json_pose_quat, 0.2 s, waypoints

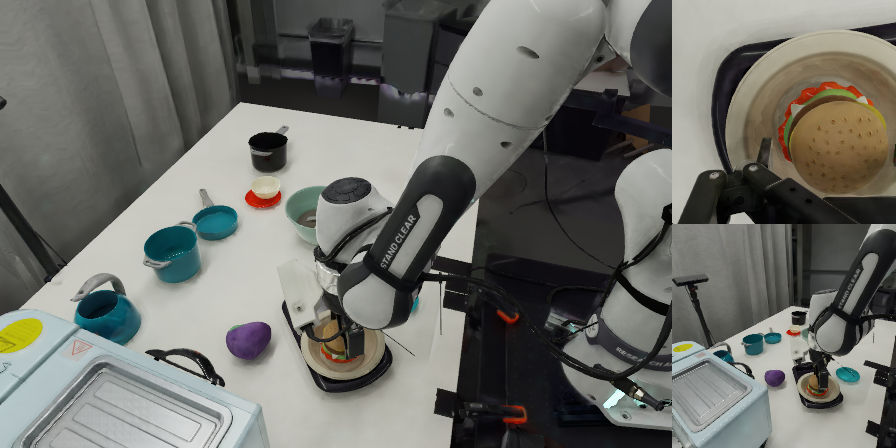R 451 48 51, 0 0 -100, 55 -83 0, 88. Camera 327 517 751, 21 -73 -65, -96 -28 0
{"arm": {"position": [0.451, 0.048, 0.051], "rotation": [0.000, 0.958, 0.288, 0.001], "gripper": 0.088}}

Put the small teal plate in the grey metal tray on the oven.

{"arm": {"position": [0.446, 0.031, 0.105], "rotation": [0.000, 0.948, 0.320, 0.000], "gripper": 0.047}}
